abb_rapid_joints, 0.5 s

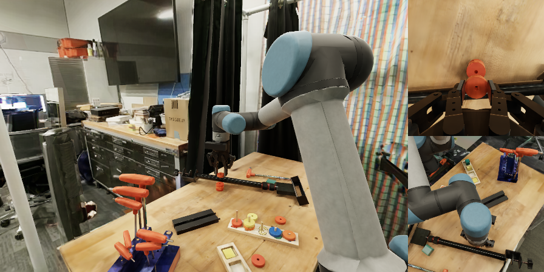R joints -209 -63 89 -117 -90 -140, 629 -194 83, 1 0 -100, 93 36 1, 33. Camera 84 462 465, 68 -69 -24, -71 -70 -2
MoveAbsJ [-208.9,-63.1,89.4,-116.5,-90.0,-139.9], vmax, fine, tool0;
g_MoveTo 32.8;

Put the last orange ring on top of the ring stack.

MoveAbsJ [-208.2,-62.3,93.0,-120.9,-90.0,-139.2], vmax, fine, tool0;
g_MoveTo 0.2;
